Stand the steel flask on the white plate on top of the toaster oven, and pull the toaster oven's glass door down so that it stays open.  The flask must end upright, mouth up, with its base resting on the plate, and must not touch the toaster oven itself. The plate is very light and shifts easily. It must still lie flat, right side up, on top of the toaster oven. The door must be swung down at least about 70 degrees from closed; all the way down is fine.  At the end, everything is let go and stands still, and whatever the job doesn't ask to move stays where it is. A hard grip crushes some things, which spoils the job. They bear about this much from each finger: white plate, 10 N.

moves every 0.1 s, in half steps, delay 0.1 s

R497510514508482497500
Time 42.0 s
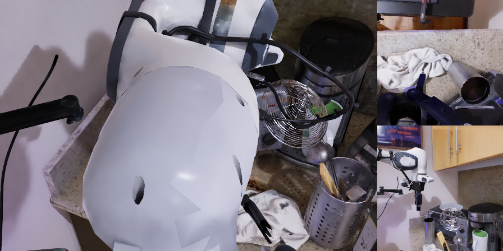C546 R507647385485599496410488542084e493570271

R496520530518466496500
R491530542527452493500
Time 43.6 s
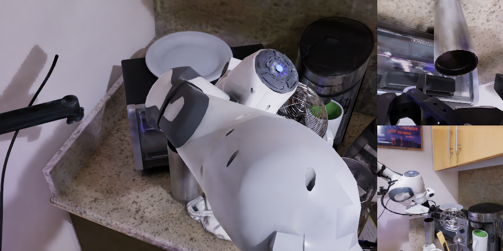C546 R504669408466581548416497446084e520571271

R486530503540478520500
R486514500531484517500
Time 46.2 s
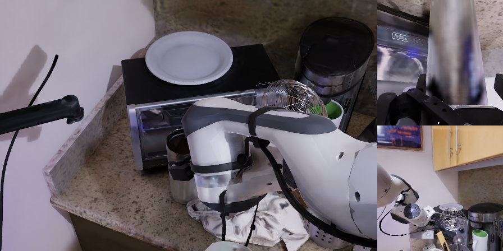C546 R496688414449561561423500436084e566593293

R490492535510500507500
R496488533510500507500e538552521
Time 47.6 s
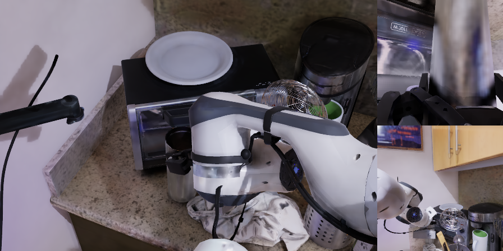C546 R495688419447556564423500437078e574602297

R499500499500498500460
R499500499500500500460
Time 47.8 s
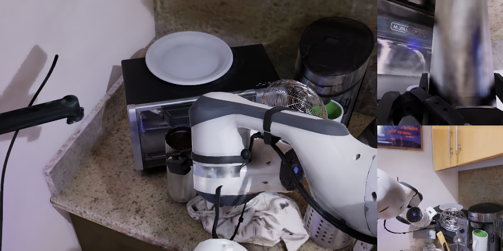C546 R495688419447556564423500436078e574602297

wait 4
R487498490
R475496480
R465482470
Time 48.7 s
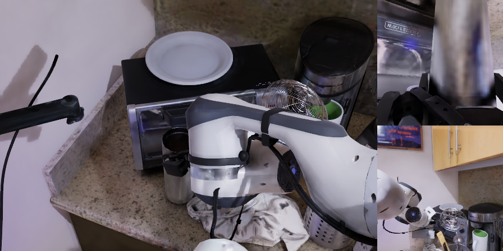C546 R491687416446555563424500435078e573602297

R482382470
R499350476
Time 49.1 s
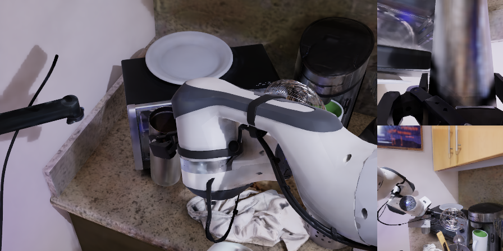C546 R487661415443549566424501435078e558589279

R513364476487504493490e279428350
R510358484489506494490
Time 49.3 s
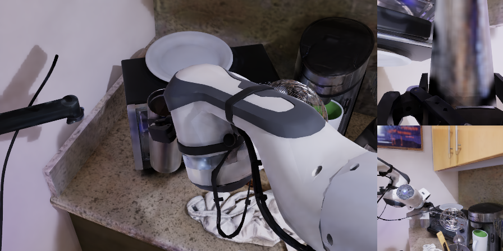C546 R487650413444551565425502434078e542582266

R509346492492506497490
R511344517496508501490
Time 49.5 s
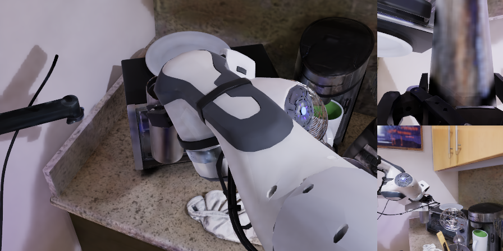C546 R488639412446553565424502435078e530581258

R513346538499512504490
R522398588499520504490
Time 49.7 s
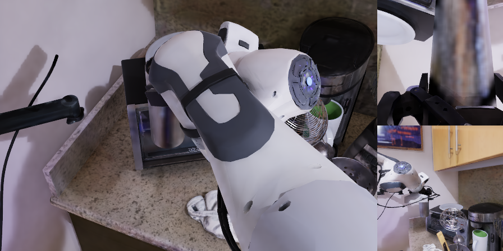C546 R489627414446551567423503436078e526581255

R528454627496526504490
R533506664494530503490
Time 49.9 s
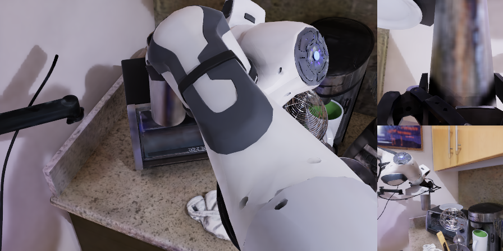C546 R492618419449549570420503440078e525578258

R530534690494532503490
R529544700496532501490
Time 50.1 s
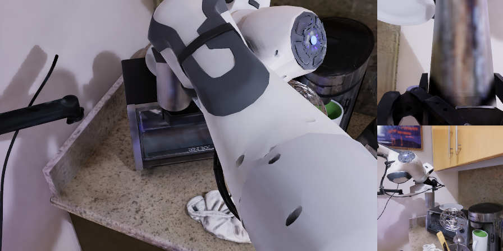C546 R494619430453549574416501446078e525573269

R530542701497530500490
R529532685499530499490
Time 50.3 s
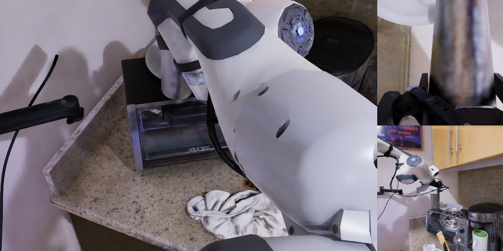C546 R496623442458549576412499452078e525568282

R527524670500528497490
R523516643501524496490
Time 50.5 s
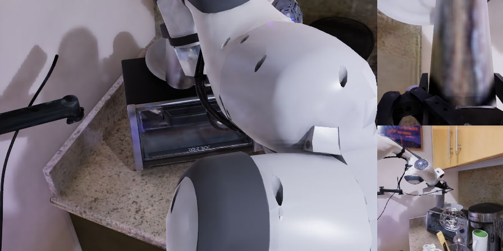C546 R499625454462549579409498458078e522565294

R519512619503520497490
R514508591503516497490
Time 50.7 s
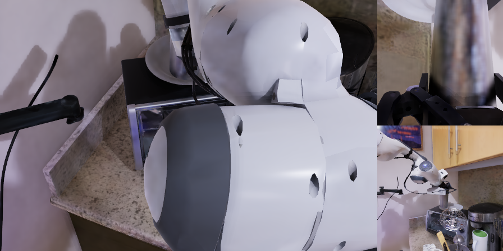C546 R500626462466549580408499461078e518564303

R510504567503512497490
R503502542501508499490
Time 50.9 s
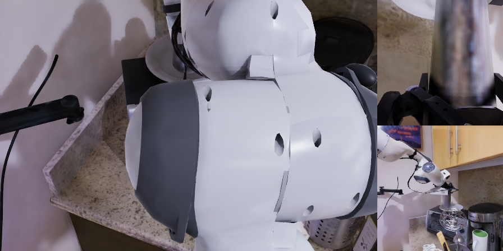C546 R502627467468549581407499464078e514564308

R498500527501506499490
R496500516
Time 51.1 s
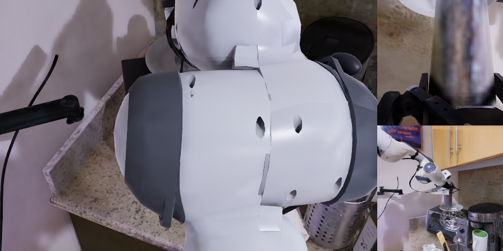C546 R502627469470549582406500465078e513564310

R496500510
R494500508
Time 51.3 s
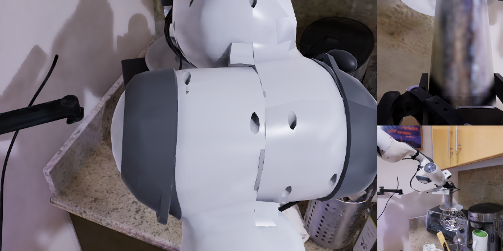C546 R502626470470549582406500465078e512564311

R494502506
R494502506
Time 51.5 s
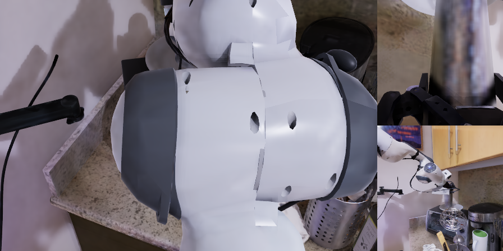C546 R502626470470548582406500465078e512564311

R497502506
R500502503
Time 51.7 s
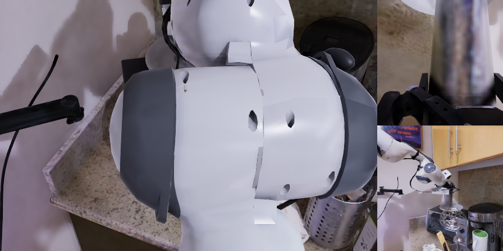C546 R501626470470548582406500466078e512564311

hold
hold
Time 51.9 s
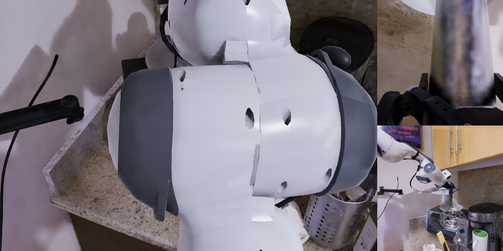C546 R501627471471548582406500467078e512564312

hold
hold
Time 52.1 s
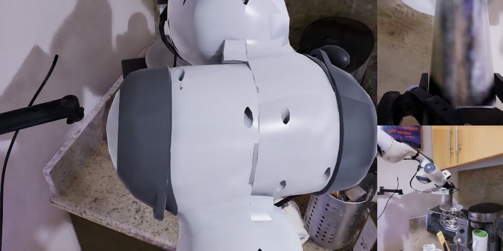C546 R502627471471548583406500467078e512564312

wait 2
R497502503
R496508507499500499490
R494512511497500497490
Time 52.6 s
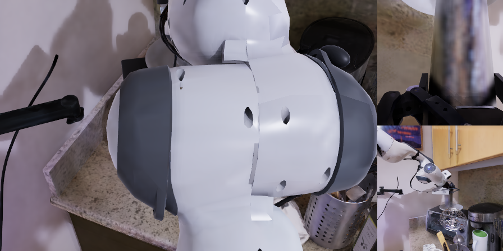C546 R502627471471548583406500467078e511564312

R496514516496500496490
R496516518494500494490
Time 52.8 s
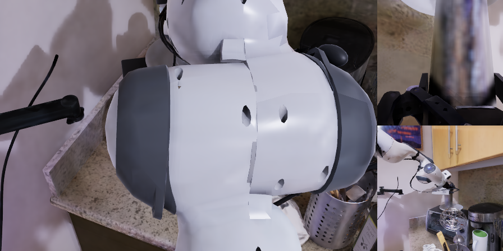C546 R501627471471549582406501467078e511564313

R496516518496500496490
R496516518494500497490
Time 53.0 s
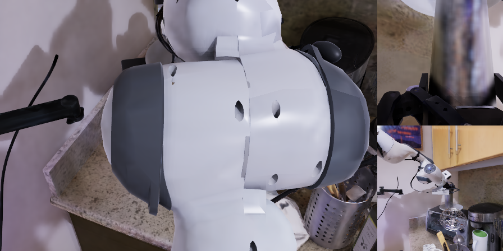C546 R501628472472550582406502467078e510564314

R494516520494500497490
R494516520494500497490
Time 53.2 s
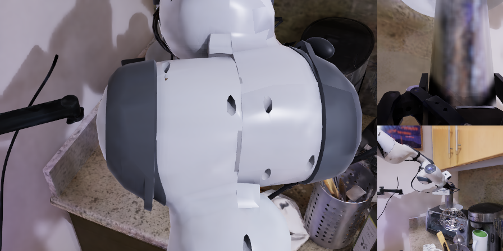C546 R501629473473550582406503467078e508564315

R493516521492500497490
R494516520493500499490
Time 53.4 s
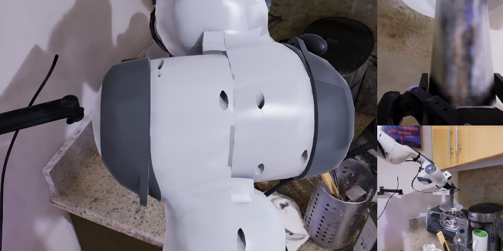C546 R501630474474551582406504467078e507565317

R493514521492498500490
R494514523492498500490
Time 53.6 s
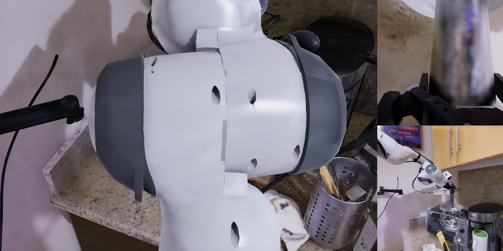C546 R500630476474552582406504468078e506565318

R494514523492498500490
R497516523492498500490
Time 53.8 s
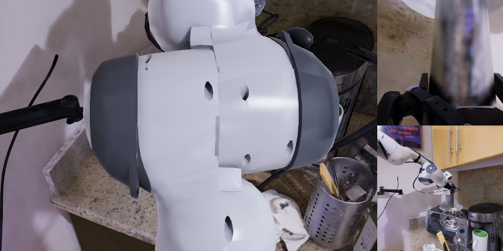C546 R500631477474553581406504467078e505565319

R498520518492498500490
R500524514492498500490
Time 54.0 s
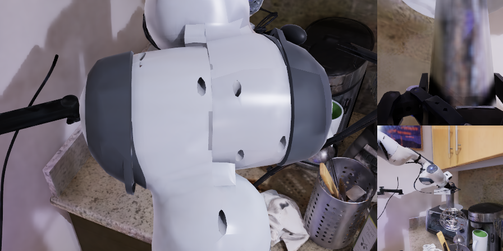C546 R499631478474553581406504467078e504565321

R500526511492498500490
R501528507493498501490
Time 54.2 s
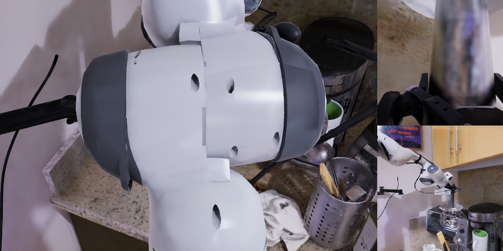C546 R499632479475554580406505467078e503566322

R500530506494498503490
R500528503
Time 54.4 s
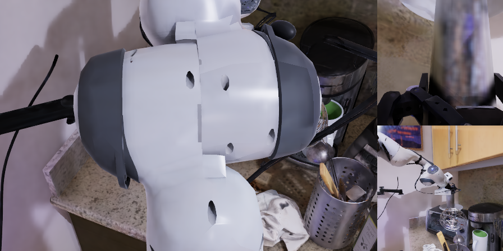C546 R499634479475555580406505467078e502566322

R500522503
R501520501
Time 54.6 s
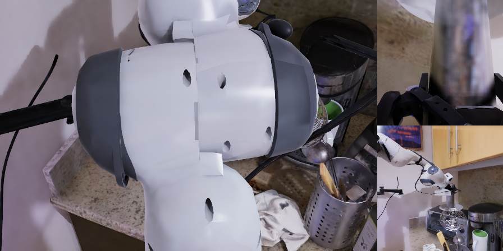C546 R499634480475555580405504468078e502566323

R500520500
R501520499
